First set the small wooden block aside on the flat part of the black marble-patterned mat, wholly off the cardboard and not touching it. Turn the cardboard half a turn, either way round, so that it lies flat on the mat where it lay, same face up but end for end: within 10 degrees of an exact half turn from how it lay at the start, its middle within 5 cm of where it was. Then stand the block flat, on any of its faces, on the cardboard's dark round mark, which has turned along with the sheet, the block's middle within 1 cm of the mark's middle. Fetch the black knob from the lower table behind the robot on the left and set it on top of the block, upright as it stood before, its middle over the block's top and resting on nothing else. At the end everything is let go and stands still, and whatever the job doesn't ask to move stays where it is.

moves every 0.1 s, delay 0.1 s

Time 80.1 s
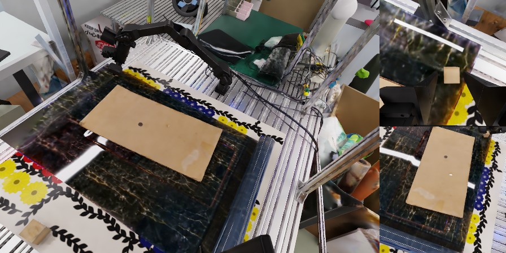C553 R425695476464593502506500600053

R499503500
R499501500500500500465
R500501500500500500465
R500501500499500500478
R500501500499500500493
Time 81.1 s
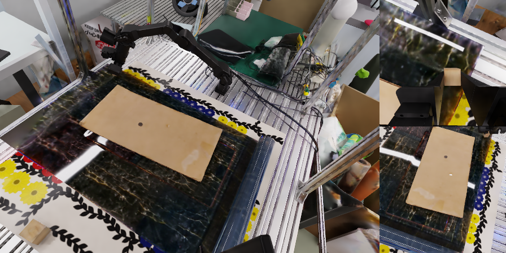C553 R424696476464593502506500600026

hold
hold
R504485500
R508470499
R505476500
R501491500
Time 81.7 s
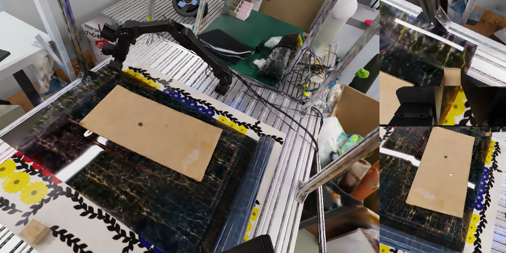C553 R426688476464593502506500600026

hold
hold
hold
R501500493500499500490
R504499475500495500490
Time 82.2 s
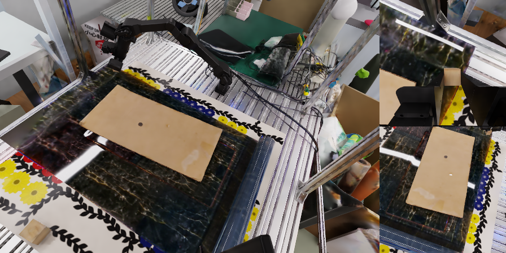C553 R426689476464593502505500600026

R510497450500490501490
R519496427500485501490
R530497413500483500490
R542498407500480500490
R553500408500479500490
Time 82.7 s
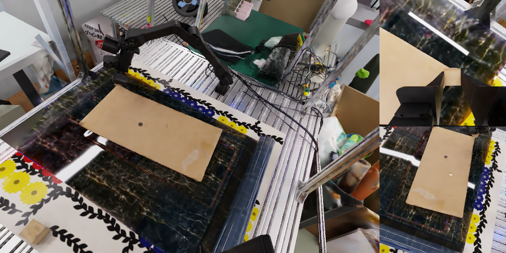C553 R438687440465593492479500598026

R561501414500479500490
R566502425500480500490
R566502439500481500490
R559504455500484500490
R546504469500488500490
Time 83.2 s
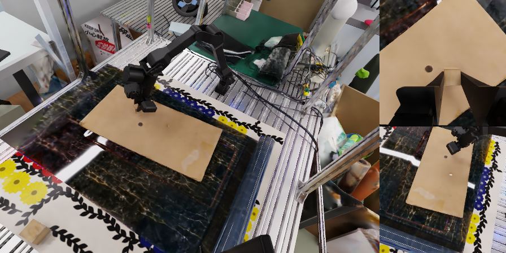C553 R469688404470593481447500585026

R528502483500493501490
R512501493
R502500499
hold
hold
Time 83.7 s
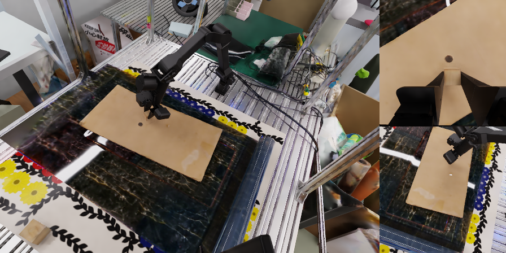C553 R476688400470593479442500581026

hold
R498500499
R497500498
R496501498
R497502497
R497502497
R497502497
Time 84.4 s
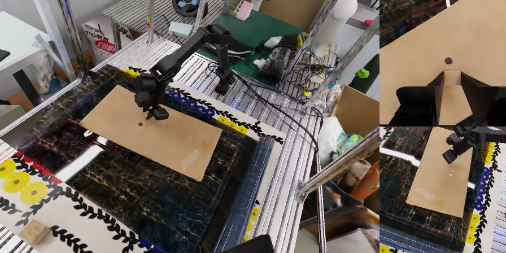C553 R475689399470593479442500581026

R496501497
R496502497
R496501497
R497502497
R497502497
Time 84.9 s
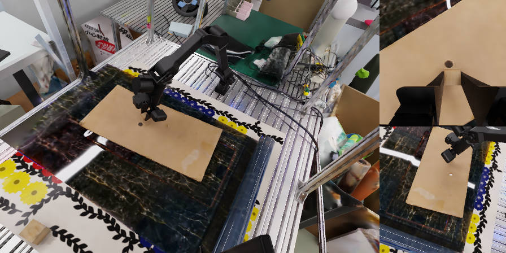C553 R473690398470593479442500581026

R497502497
R496501498
R496502498
R496502497
R496502497
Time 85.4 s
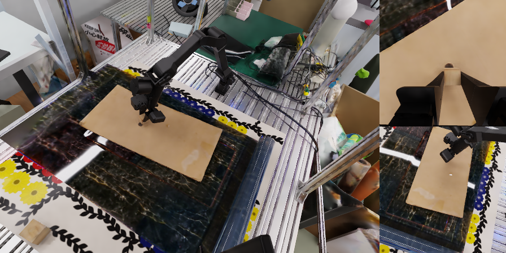C553 R472691397470593479442500581026

R496501497
R497501497
R497501497
R497502497
R496502498
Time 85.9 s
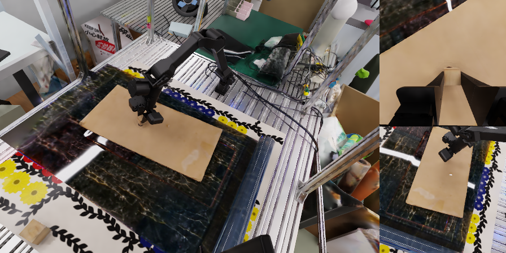C553 R470692395470593479442500581026

R496502498
R497502497
R498501498
R499503499
R500504499
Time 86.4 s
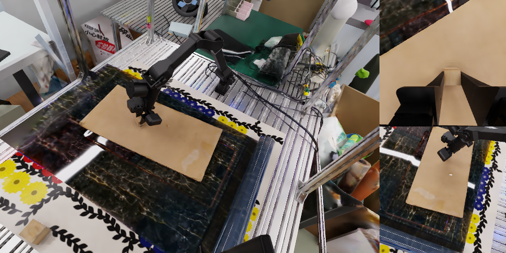C553 R468693394470593479442500581026

R500504500
R501504500
R500505500
R500504500
R500504500
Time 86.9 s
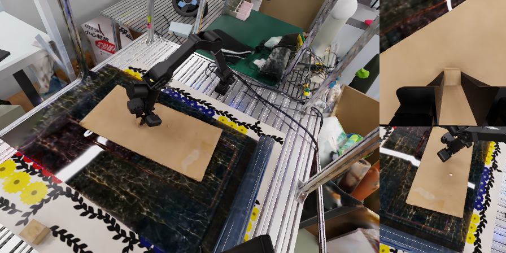C553 R468694394470593479442500581026

R500500500
R500500500
hold
hold
R500501500500500500518
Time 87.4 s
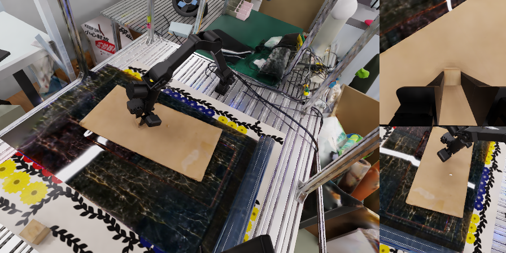C553 R468694394470593479442500581026

R500501500500500500518
R501501500500500500513
hold
hold
hold
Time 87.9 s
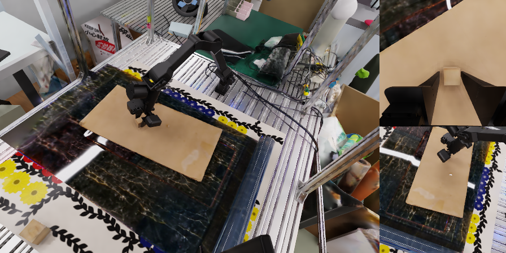C553 R468695395470593479442499582043

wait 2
R502481501
R504461503
R510451507
R517454512
R512475509
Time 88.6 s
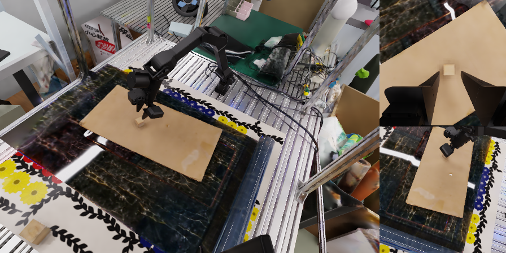C553 R472678397469593479442499582043

R505492503
hold
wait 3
R502500498
R505498493500498500500
R512496485499496500500
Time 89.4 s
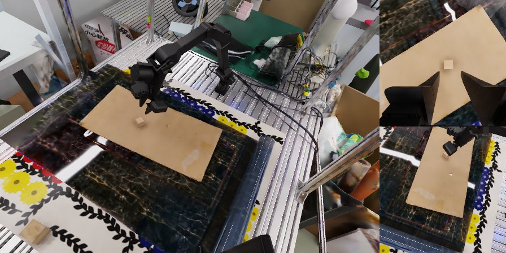C553 R474675397470593479442499581043

R519493477499494500500
R527491471499492500500
R533489465498491501500
R541488462498489500500
R549486459498487500500
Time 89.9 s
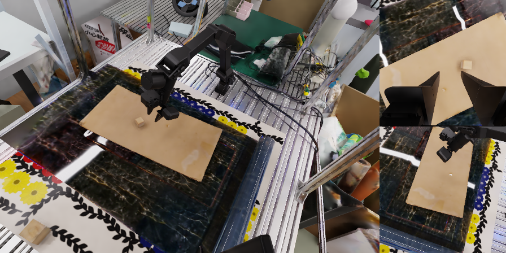C553 R488671382473592473431501572043

R557484458498486500500
R566482458497485500500
R573482461497484499500
R580481465497482499500
R587480471497481499500
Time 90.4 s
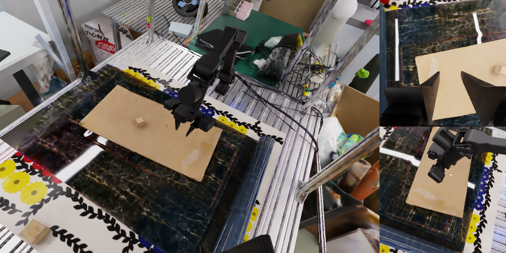C553 R522663361482591463414504550043

R593479477497480498500
R598479486497480498500
R601478495497479498500
R602478504497479497500
R601478514498479497500
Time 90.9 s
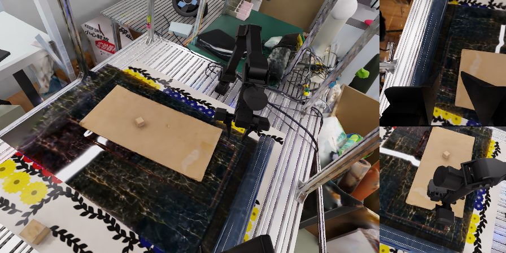C553 R571652355501589455402509516043

R600479525498478497500
R597478535498478497500
R591478544498478496500
R585479552499478496500
R578480559499478496500
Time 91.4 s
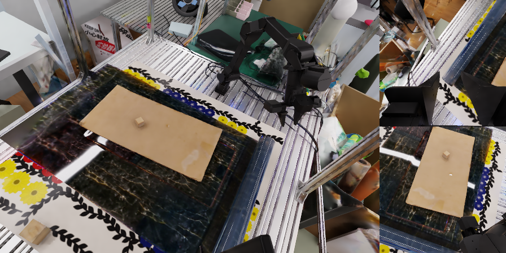C553 R619642373523587457404515478043

R569480565500478496500
R561481570500479496500
R551482572500480496500
R543483574501480496500
R534484572501481497500
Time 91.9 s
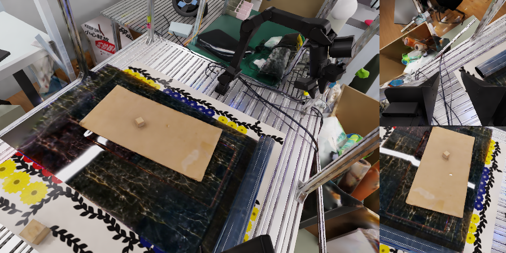C553 R649633408543585470419521445043

R526485571501481497500
R518485568501482497500
R512487564502484497500
R507488559502485497500
R503489553502486498500
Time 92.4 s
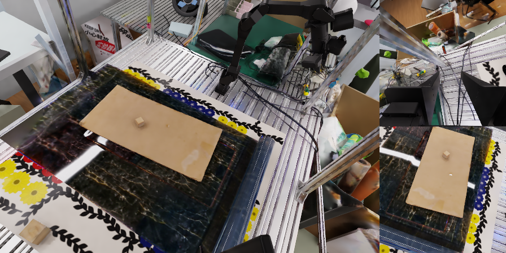C553 R658626442554583486440526424043

R499491547501488498500
R497492540501490498500
R497493533501492499500
R497494525501493499500
R496496518501495499500
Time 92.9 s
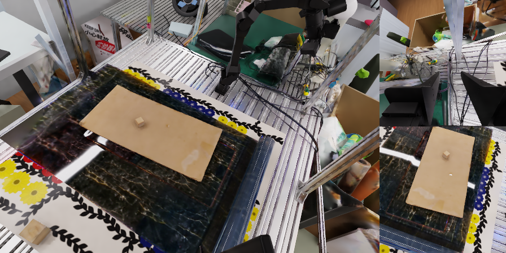C553 R658622461557582498455529415043

R497498510
R499500504
hold
hold
hold
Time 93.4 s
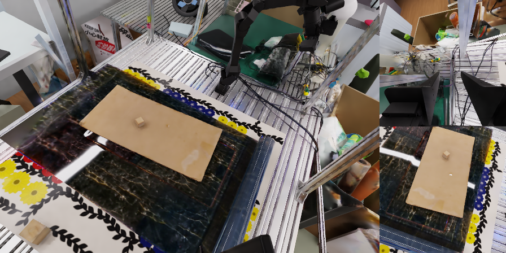C553 R657621463557582499457530415043

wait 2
R503501502500499501500
R513506505500497502500
R525513510500495503500
R537522515500493505500
R545530520501491507500
R550539525501490508500
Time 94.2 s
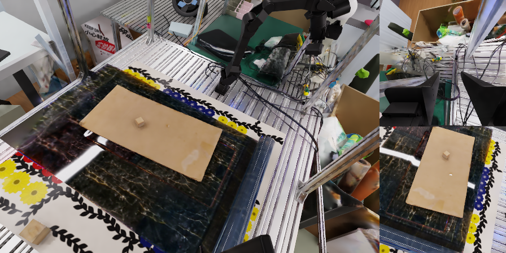C553 R668628468552585503461527412043

R553549530500489509500
R552558533500488509500
R548566536501487509500
R542571537501488509500
R535573537500489509500
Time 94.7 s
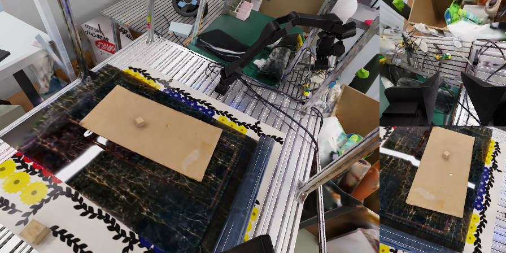C553 R694661485534593514477523406043

R527571535500489508500
R519565531501490507500
R512556525501492506500
R507543519500495504500
R504526511500497502500
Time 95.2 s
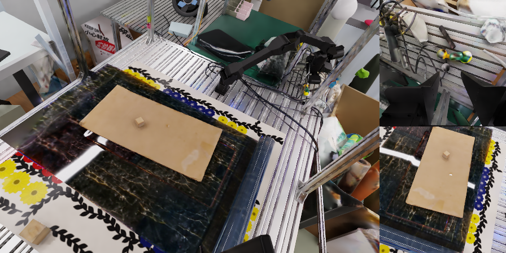C553 R702692499520596519488522403043

R502510505
hold
hold
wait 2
R500505502
R499510504
